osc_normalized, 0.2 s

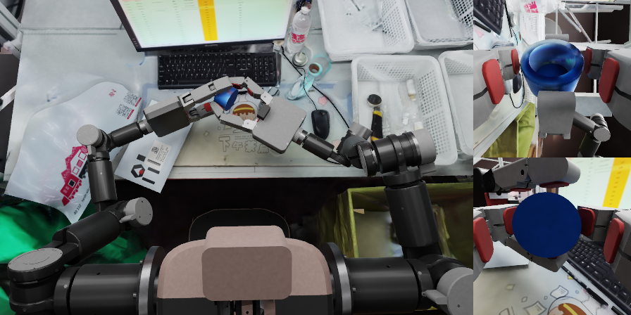R 540 48 186, 55 83 -4, 84 -55 0, 61. L 546 26 179, 39 -92 0, 1 0 100, 102. Camera 84 12 1121, 26 -1 -97, -2 -100 0

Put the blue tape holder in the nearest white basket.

[0.002, -0.008, -0.008, -0.003, -0.001, -0.004, 0.11, 0.003, 0.008, 0.004, 0.000, 0.001, 0.004, -0.97]
